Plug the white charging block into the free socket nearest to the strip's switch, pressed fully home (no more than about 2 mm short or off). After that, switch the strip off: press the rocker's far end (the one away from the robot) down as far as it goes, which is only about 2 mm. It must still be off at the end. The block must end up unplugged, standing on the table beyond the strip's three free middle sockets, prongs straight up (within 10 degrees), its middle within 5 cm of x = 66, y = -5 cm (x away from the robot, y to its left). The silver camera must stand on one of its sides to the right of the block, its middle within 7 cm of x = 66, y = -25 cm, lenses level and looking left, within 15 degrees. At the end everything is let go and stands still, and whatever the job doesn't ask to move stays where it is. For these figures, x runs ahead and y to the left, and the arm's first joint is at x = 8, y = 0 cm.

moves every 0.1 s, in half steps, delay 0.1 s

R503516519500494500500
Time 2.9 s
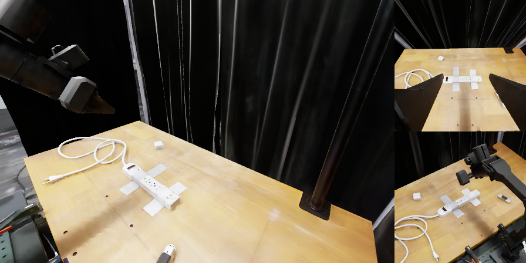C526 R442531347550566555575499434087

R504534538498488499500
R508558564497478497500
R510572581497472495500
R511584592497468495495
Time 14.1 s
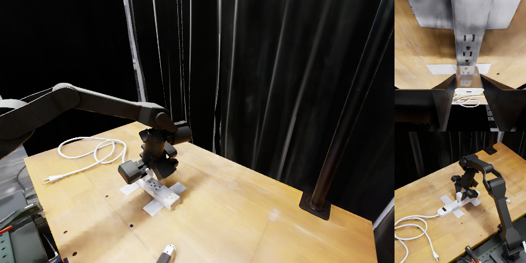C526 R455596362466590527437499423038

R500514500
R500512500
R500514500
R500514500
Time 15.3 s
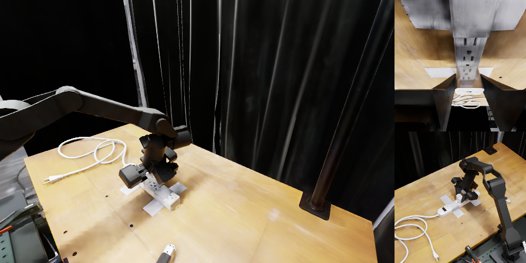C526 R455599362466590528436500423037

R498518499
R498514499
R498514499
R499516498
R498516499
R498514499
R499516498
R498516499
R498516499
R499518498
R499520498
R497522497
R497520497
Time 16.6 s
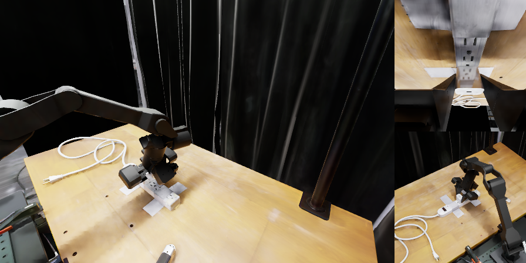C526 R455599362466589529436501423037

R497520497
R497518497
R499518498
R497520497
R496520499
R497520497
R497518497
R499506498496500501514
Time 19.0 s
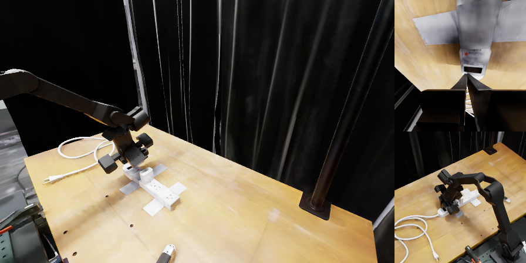C526 R435599382490592539432522430000

hold
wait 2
R498504499
R498506499
R498506499
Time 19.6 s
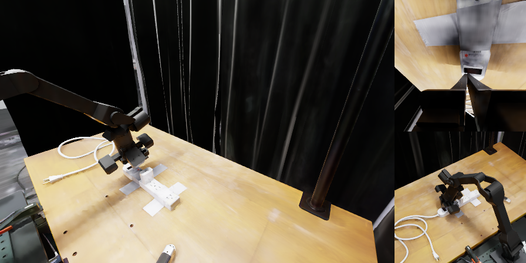C526 R435599382490592539432522430000

R500508500
R500510500
R500510500
R501510498
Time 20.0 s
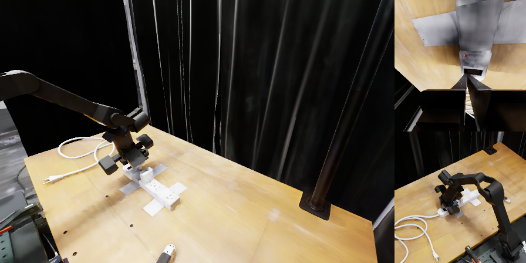C526 R435600382490592539432522430000

R501510498
R499512498
R500500500
R500500500500500500500
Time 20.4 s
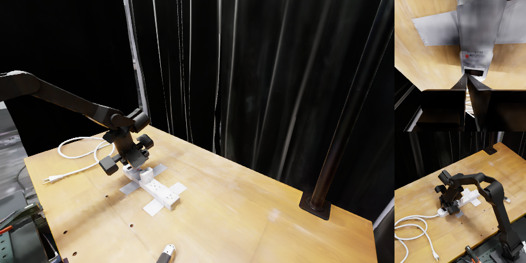C526 R435600382490591540432523430000

hold
R499504498
R499490498
R499478498
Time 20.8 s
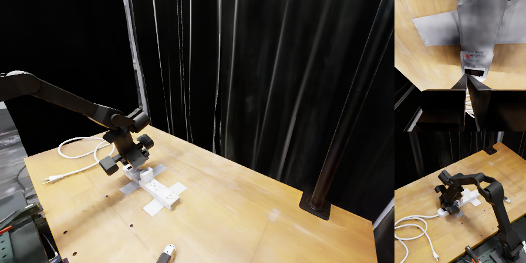C526 R435600382490591540432523430000

R500482500
R503490503
hold
hold
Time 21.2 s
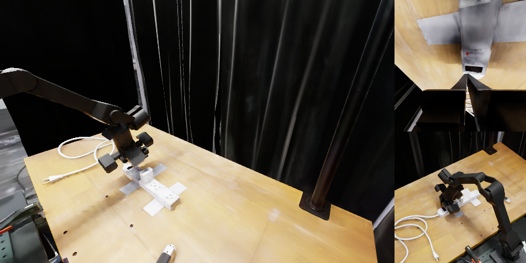C526 R435598382490591539432522430000

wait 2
R506500493497498503514
R509500490495496505509
R518498480493494511523
R524498473490492514510
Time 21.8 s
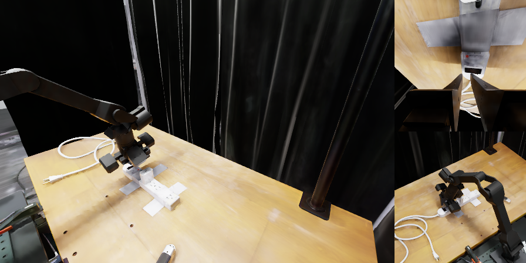C526 R436598381487592537433519429015

R527498468489492518529
R527496468491492518517
R533498463493492519525
R539500461493494519513
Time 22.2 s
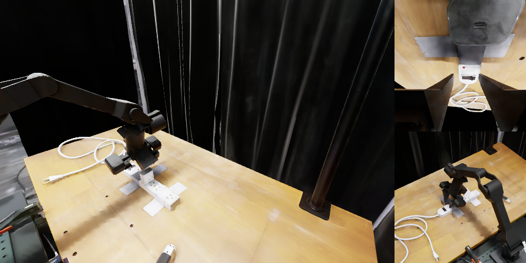C526 R442597374474592530435506424050

R549508457497496512510
R554514452498498506500
R550512459
R544508468
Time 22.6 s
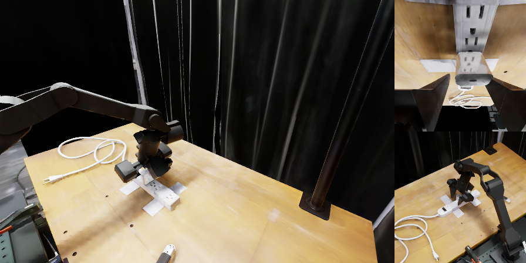C526 R453599364466590527436500423062

R521502483500500500467
R508500494500500500467
R500500500500500500481
R501500502501500498491
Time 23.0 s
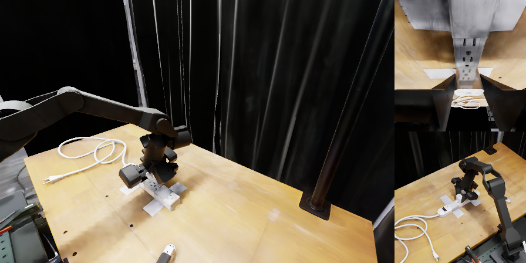C526 R455600362466590527436499423038

R499498502500500500492
R499500502500500500492
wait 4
R499494502
R499488502
R501482502
